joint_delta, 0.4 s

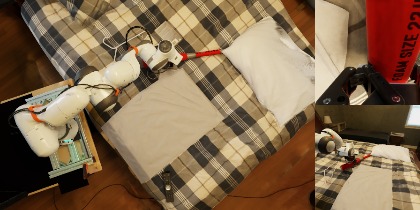R joints 14 73 4 -64 -7 147 32, 747 224 13, 16 4 -99, 21 98 8, 55. Camera 519 -148 1475, 3 7 -100, 94 -33 0

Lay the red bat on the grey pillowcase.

R496406503411502490500459
